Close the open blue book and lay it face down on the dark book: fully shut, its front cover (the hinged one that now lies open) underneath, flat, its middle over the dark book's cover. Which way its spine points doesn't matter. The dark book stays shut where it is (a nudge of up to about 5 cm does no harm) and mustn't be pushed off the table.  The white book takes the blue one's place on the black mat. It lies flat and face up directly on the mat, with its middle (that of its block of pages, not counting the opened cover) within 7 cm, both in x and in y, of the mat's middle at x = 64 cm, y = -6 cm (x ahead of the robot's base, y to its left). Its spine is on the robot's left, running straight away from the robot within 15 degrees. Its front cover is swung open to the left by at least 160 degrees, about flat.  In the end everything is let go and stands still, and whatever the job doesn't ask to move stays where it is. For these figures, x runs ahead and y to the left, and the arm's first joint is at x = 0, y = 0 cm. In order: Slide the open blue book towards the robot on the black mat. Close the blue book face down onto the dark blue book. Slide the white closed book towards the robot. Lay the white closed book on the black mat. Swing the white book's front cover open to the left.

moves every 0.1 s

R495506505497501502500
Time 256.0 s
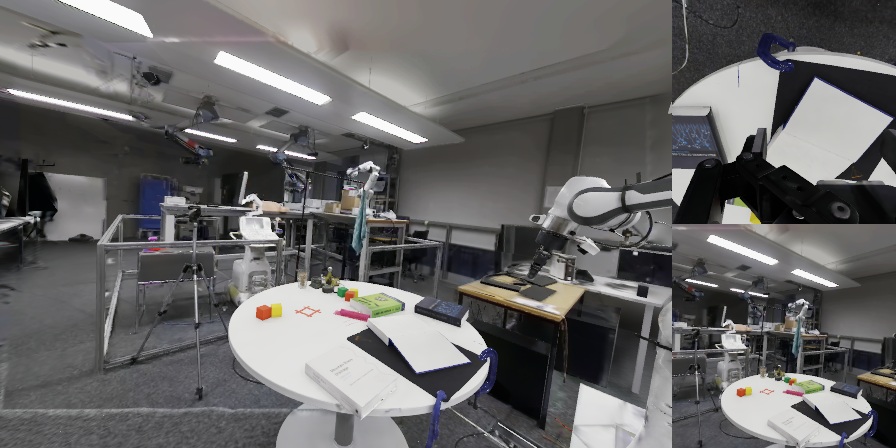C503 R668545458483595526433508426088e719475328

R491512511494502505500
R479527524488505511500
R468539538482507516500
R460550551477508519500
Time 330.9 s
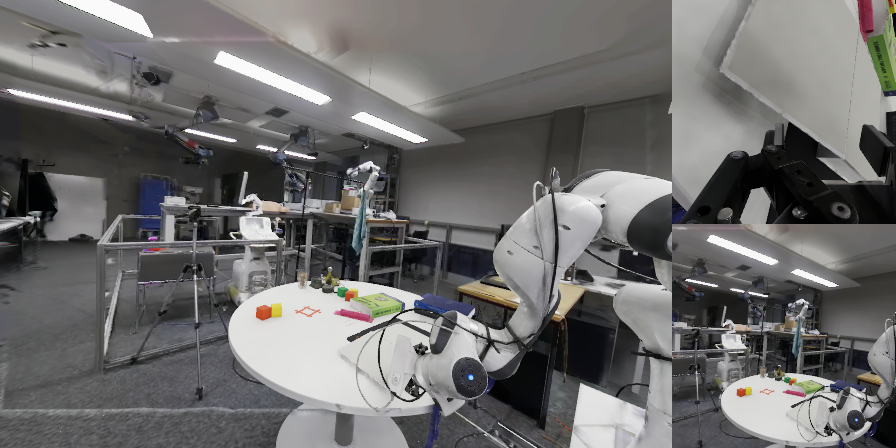C503 R566620440494553585528419552063e624487355

R507490496
R504493496
R502496498
hold
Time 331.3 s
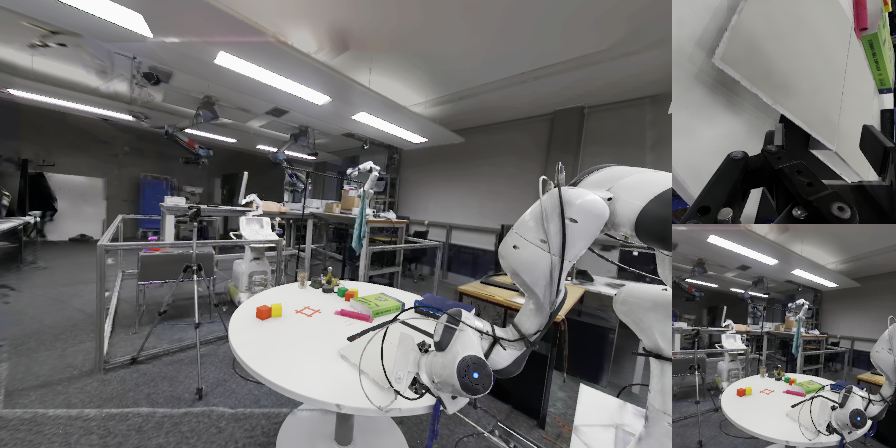C503 R568617439495552585527419552063e626485355

hold
R499502501
R498502501
R498502501
R498502501
R498502501
R498502501
R498502501
R498502502
R499496500
R500490498
R503477492
R507465485500499500500
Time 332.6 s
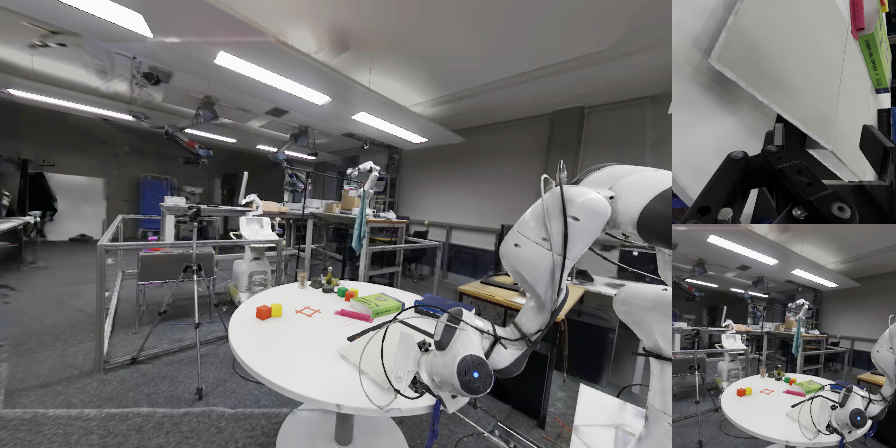C503 R567615439495551586527418551063e628483355

R516454471497497500511
R526448461494496500511
R534451453491495500517
R540455449489494499510
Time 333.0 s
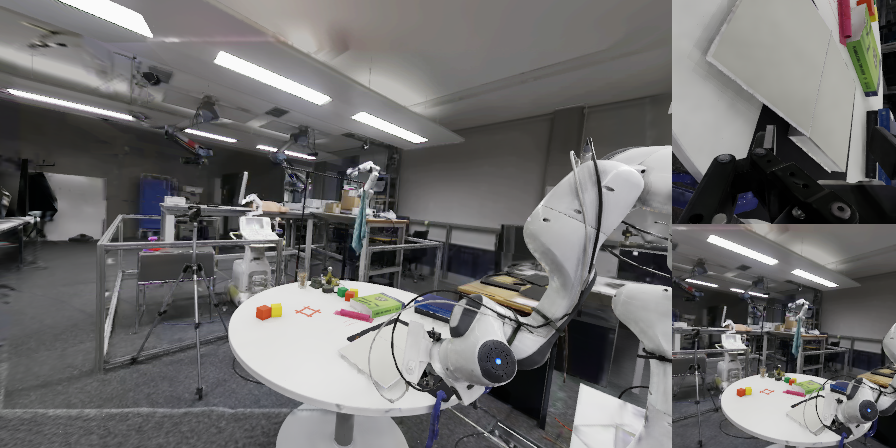C503 R570603429491553584525419553079e640473357

R537466457490495499513
R533474465491495499500
R525484478493497500500
R517491488495498500500
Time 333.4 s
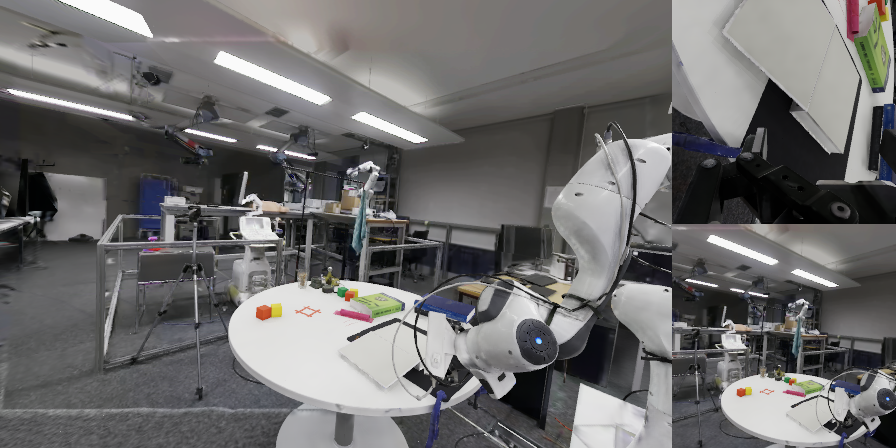C503 R577596419489559580522423560088e655464362

R511495494497499500500
R507497497
R505498498
R504498499
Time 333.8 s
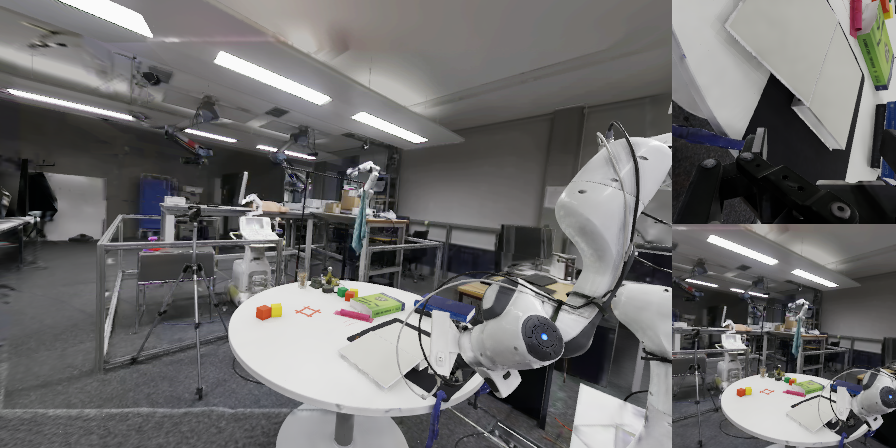C503 R578596419489560579522424561088e657463364

R503498499
R502498499
R501498499
hold
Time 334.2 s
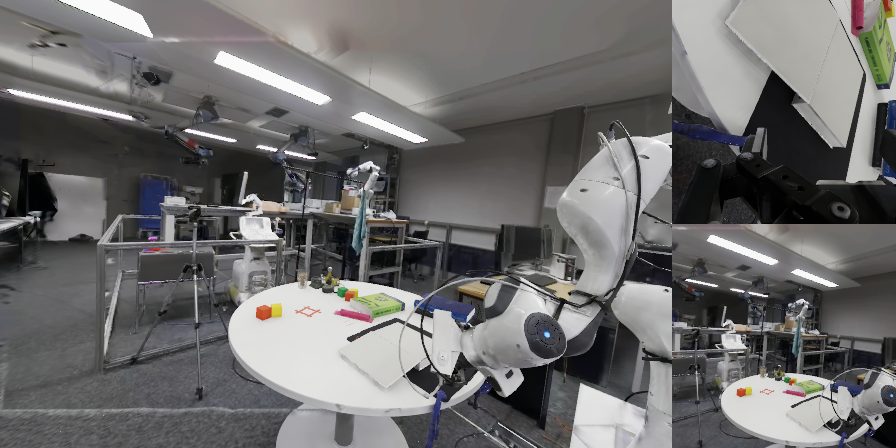C503 R579595418489561579522424562088e658462365

hold
hold
hold
hold
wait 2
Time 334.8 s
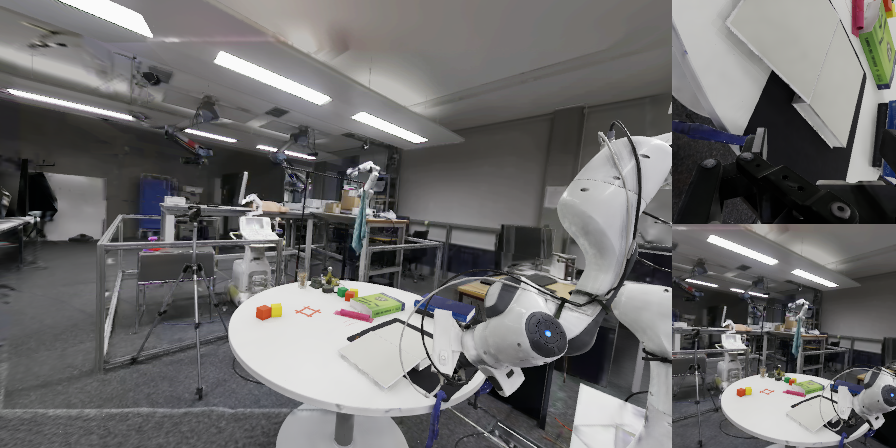C503 R579595418488561578522425562088e659462365

hold
hold
hold
hold
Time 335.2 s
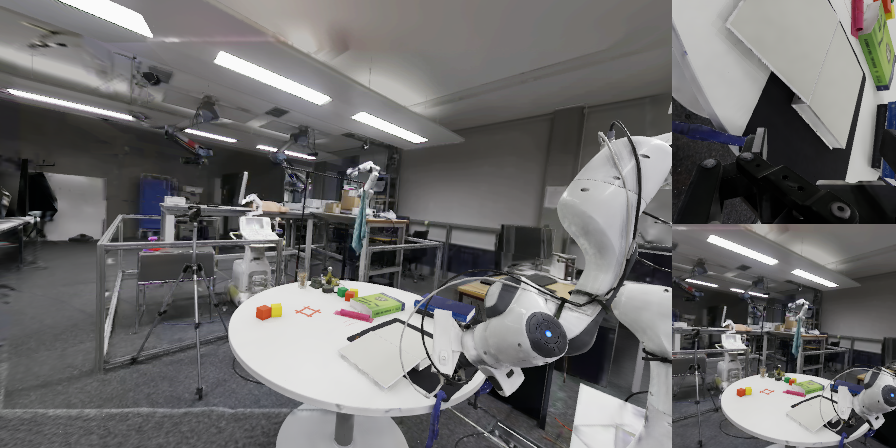C503 R579595418488561579522424562088e659462365

hold
hold
hold
hold
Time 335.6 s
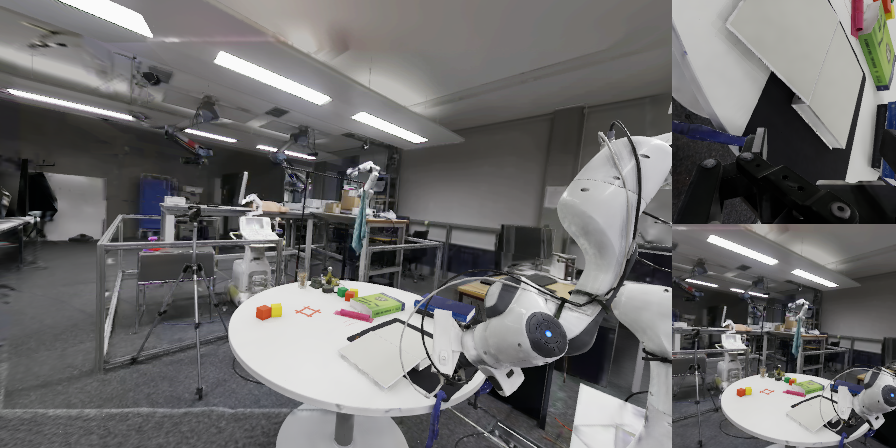C503 R579595418488561579522424562088e659462365

hold
hold
hold
hold
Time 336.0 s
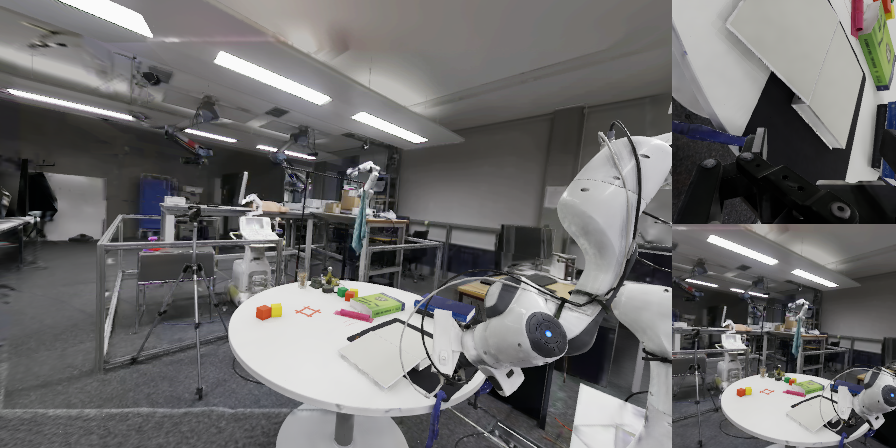C503 R579595418488561579522424562088e659462365

done
